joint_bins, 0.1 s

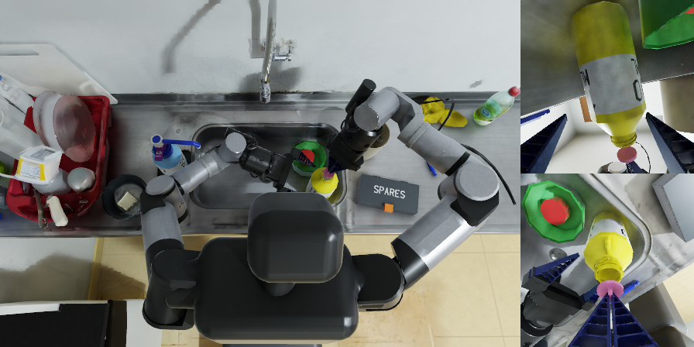R joints -92 -75 74 -97 -119 85 3, 335 -189 241, -17 20 -97, -77 -64 0, 4. L joints -59 31 -60 -67 134 57 16, 334 -130 142, -25 -89 -38, 92 -34 20, 102. Camera -18 29 1218, 33 0 -94, -1 -100 0

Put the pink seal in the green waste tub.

128 128 128 128 128 128 128 0 146 133 142 112 118 122 144 255
